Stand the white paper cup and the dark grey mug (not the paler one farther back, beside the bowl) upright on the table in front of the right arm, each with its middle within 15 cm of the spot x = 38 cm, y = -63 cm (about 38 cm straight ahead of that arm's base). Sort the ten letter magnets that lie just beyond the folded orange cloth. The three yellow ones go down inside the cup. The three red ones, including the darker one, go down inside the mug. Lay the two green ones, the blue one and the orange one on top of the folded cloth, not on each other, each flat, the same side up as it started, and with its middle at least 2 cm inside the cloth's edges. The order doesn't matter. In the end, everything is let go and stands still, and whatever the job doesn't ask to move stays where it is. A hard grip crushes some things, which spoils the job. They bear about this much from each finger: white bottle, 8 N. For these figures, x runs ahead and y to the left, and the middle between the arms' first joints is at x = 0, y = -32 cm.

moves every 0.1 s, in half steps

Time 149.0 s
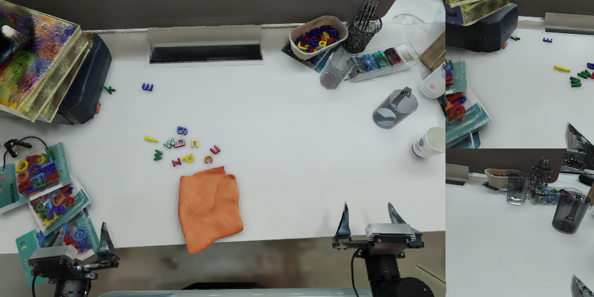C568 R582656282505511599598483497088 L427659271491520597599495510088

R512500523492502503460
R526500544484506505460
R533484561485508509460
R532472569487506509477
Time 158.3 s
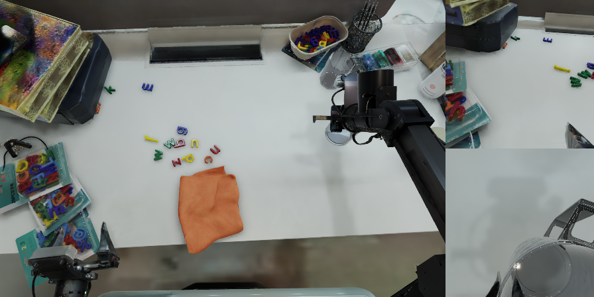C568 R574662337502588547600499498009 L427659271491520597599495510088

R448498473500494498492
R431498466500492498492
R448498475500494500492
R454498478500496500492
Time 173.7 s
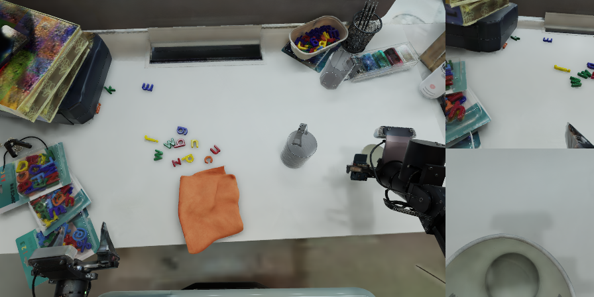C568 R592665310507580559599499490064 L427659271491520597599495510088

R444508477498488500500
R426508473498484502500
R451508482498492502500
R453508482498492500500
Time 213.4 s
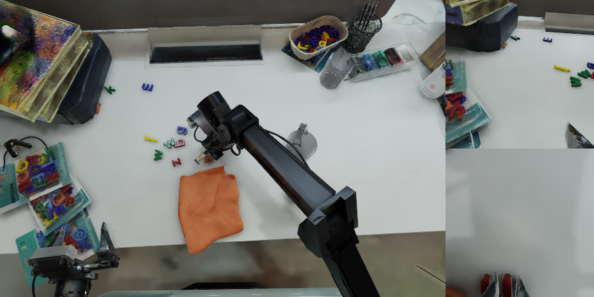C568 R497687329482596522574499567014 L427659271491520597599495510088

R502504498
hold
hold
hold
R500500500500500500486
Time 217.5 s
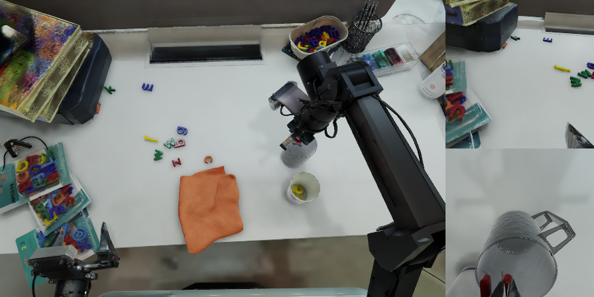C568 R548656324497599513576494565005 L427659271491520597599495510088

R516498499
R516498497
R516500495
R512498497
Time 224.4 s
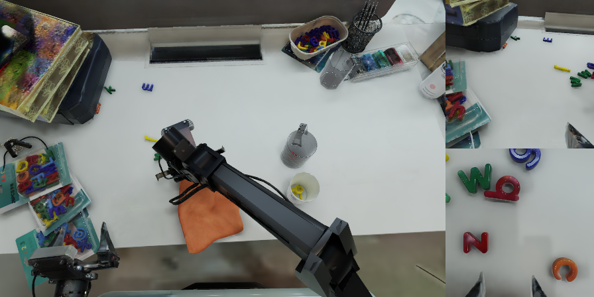C568 R478678314485589543592497538033 L427659271491520597599495510088

R454510502511508509500
R467510509509506507500
R475512514508504505500
R479518514506504505500
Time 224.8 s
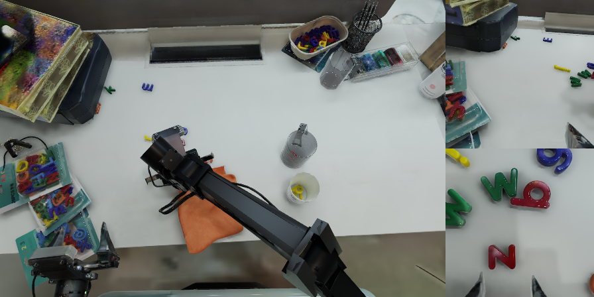C568 R472682314484587546593498536033 L427659271491520597599495510088

R481510508506502505500
R485504509506502505500
R491504511506502503500
R495510512
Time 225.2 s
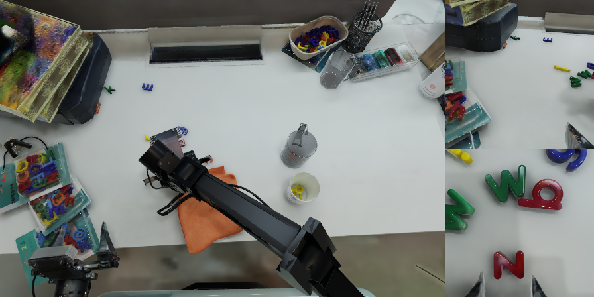C568 R471685314484587546593498535033 L427659271491520597599495510088

R495508512
R495508512
R497512510
R497508510
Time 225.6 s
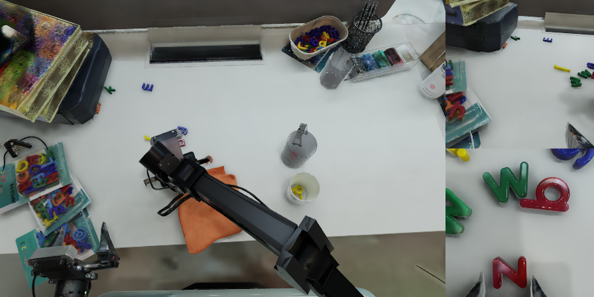C568 R470688315484587547594498535033 L427659271491520597599495510088

R497500510
R499500508
R499500506
R499500506
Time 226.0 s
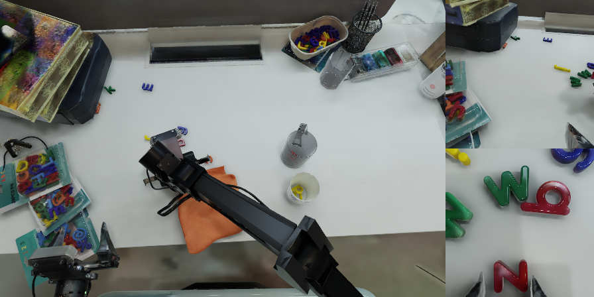C568 R470688315483586548594499535033 L427659271491520597599495510088

R502500504
hold
hold
hold
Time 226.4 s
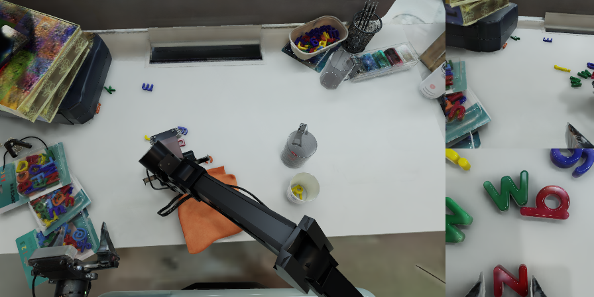C568 R470688316483586549594499535033 L427659271491520597599495510088

hold
R502500498498500500483
R502500498498500500483
R500500498498498500490
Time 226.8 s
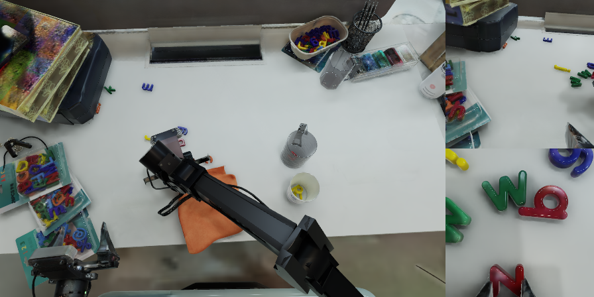C568 R470688316483586549594499535021 L427659271491520597599495510088

hold
hold
hold
R500478498500500500506
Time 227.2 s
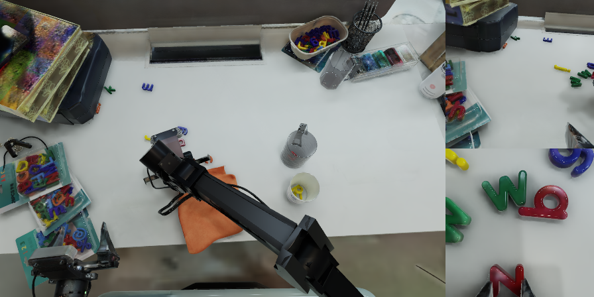C568 R470688316483586548594499535021 L427659271491520597599495510088

R500454498
R498440502
R494432505
R494452503
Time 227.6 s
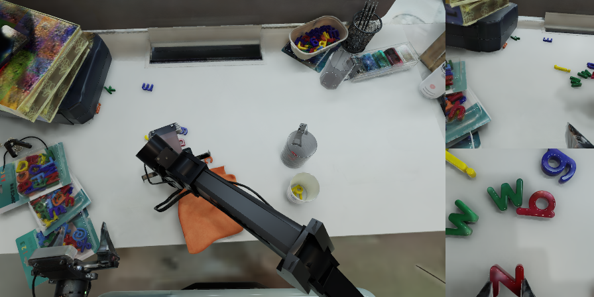C568 R471680315484587547594498535021 L427659271491520597599495510088

R494474503
R494486503
R492486505
R492484505
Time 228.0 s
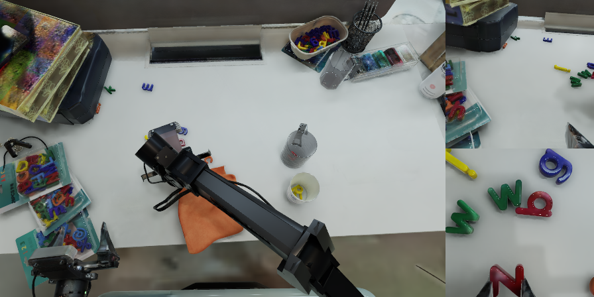C568 R471679315485587546594498535021 L427659271491520597599495510088

R492486505
R494488505
R494490503
R496492504
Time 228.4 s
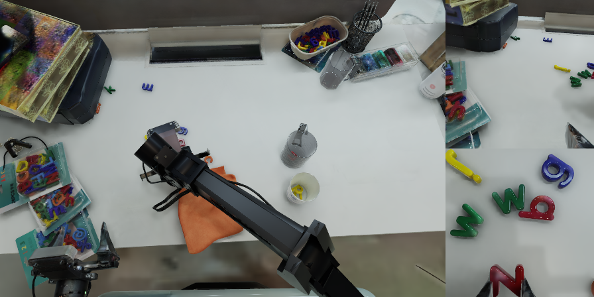C568 R470678316484587547594499535021 L427659271491520597599495510088

R498494502
R500496502
hold
hold
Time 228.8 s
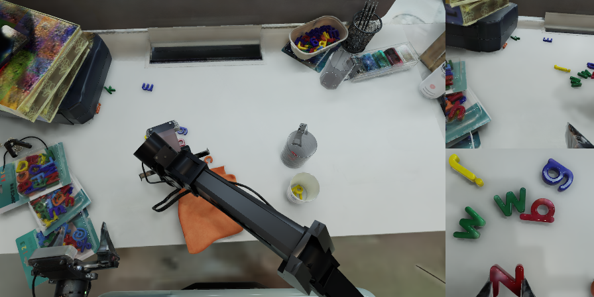C568 R470678316483586548594499535021 L427659271491520597599495510088

hold
R528490502496500498500
R556480505492500497500
R574474504488500497500
R580478507488500495500
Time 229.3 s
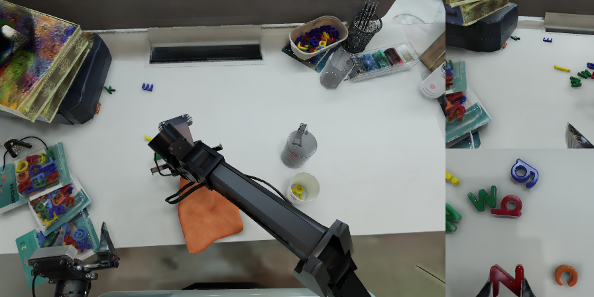C568 R480673317485588546594499534021 L427659271491520597599495510088

R576482501487498493500
R549492494488496495500
R551490494488496495500
R561488495486498495500
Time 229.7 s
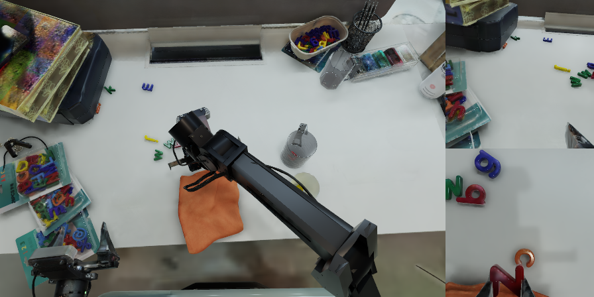C568 R490669318487590541594498534021 L427659271491520597599495510088

R575482496486498495500
R554488499490498497500
R552490497488498495500
R557490493486496495500
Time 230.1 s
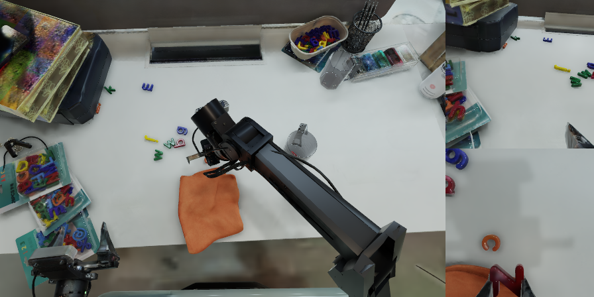C568 R501664319489592536594498534021 L427659271491520597599495510088

R575482494484498495500
R556486497488498497500
R553490495488496497500
R555488493486496497500
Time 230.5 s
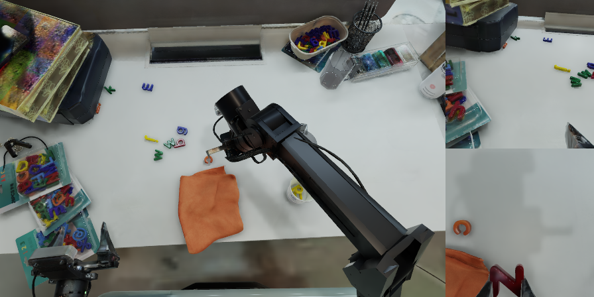C568 R513660320490594532594498534021 L427659271491520597599495510088

R571482494484498495500
R554488497488498495500
R553490493488498497500
R559488493486496497500
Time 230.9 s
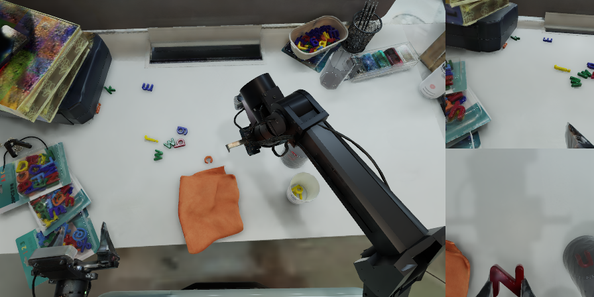C568 R524657320493596526594497534021 L427659271491520597599495510088

R575482496484498495500
R551490496486498495500
R549498492486498497500
R557504493486496497500
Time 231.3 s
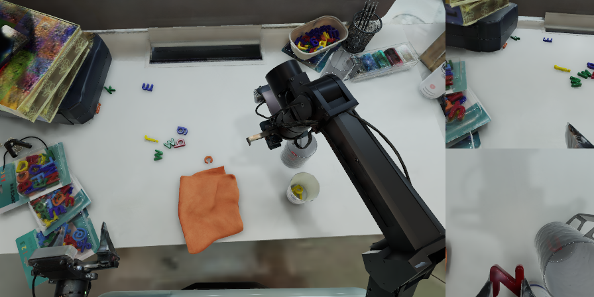C568 R535653321495597522594497534021 L427659271491520597599495510088

R555506495488498497500
R559508495486498497500
R561512493484496497500
R553514495486498499500
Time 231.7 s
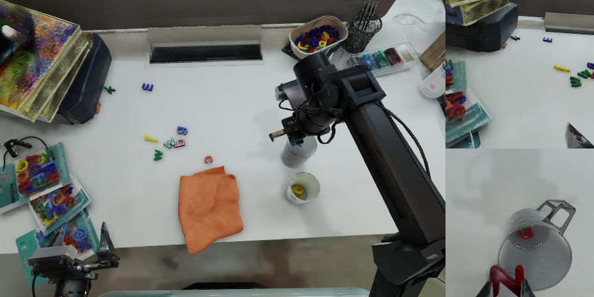C568 R547652322498599517594496534021 L427659271491520597599495510088

R539534495484498497500
R525552492480496496500
R515566491478498498500
R505562490482500498500
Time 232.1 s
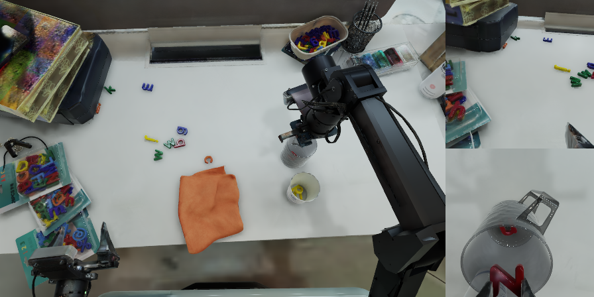C568 R552660322501600509594496535021 L427659271491520597599495510088

R499552494486500501500
R496544496490498501500
R497538494490498501500
R497534494492500501500
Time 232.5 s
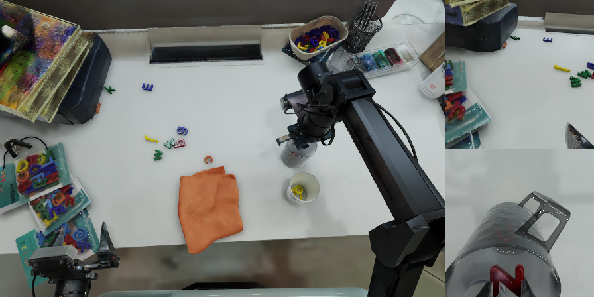C568 R552666322502600506594496535021 L427659271491520597599495510088

R497530494492500501500
R497528494492500501500
R497526494492500501500
R497528492492500501500
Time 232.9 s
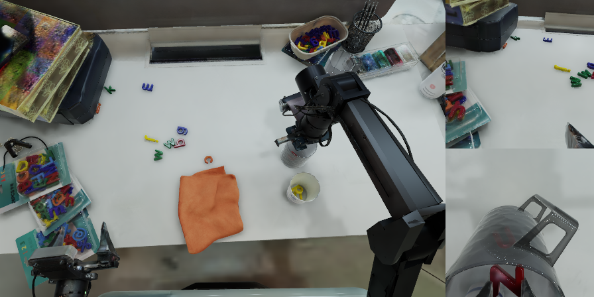C568 R552669322502600505594497535021 L427659271491520597599495510088

R497528492492500501500
R497522492492500501514
R497516492494500501505
R497512492494500501500
